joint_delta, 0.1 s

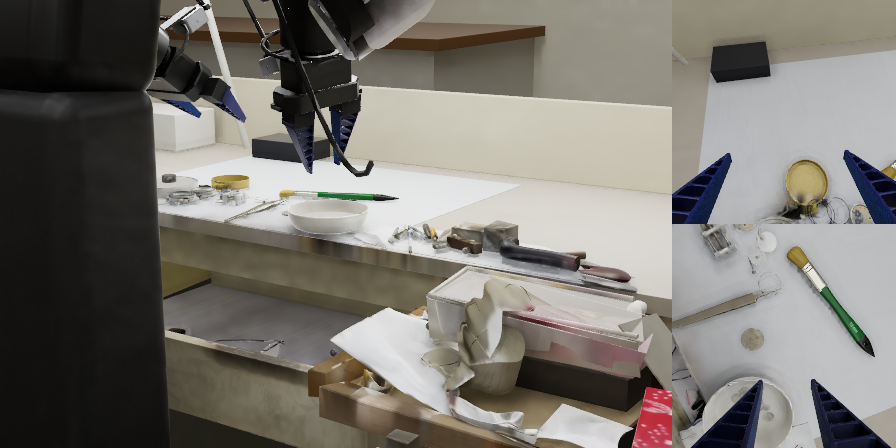R joints -42 -20 40 -101 -31 97 -107, 363 -42 73, 18 16 -97, 95 -29 13, 44. L joints 4 7 0 -119 13 52 95, 440 212 109, 81 -13 -57, -14 -99 2, 103. Camera -790 -913 335, 78 58 -23, 59 -81 -1

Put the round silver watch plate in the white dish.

R430512558567453500510499
